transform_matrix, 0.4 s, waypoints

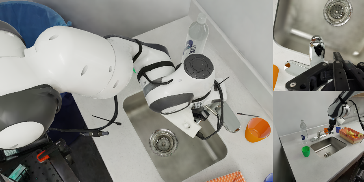R 606 -117 135, 15 3 -99, -19 98 1, 0. Camera 204 -349 1041, 30 39 -87, 79 -61 0
matrix: -0.971 -0.190 0.147 0.606 -0.187 0.982 0.034 -0.117 -0.150 0.005 -0.989 0.135; gripper: 0.000

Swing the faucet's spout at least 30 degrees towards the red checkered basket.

matrix: -0.933 -0.332 0.141 0.606 -0.327 0.943 0.053 -0.152 -0.151 0.004 -0.989 0.131
